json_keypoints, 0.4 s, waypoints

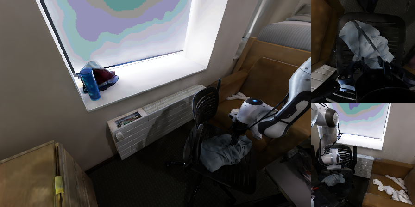R 397 270 -179, -6 -5 -100, -74 68 1, 56. Camera 25 890 570, 74 -15 -66, -18 -98 2
{"arm": {"points": [404.4, 276.6, -59.5, 424.5, 244.6, -179.5, 368.8, 295.9, -178.6]}}

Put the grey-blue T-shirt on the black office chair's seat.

{"arm": {"points": [407.5, 266.5, -87.7, 415.5, 251.1, -207.7, 389.6, 275.1, -207.4]}}
